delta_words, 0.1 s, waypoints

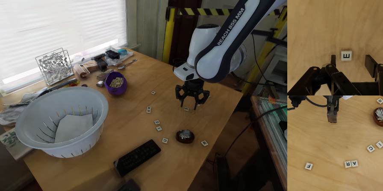R 212 492 524, 1 100 -3, 94 -2 -33, 54. Camera 516, 1 64 77, 100 -2 0

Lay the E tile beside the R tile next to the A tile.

R left 2 down 11 away 5 tipaway 1 ccw 1 tipleft 1 open 1
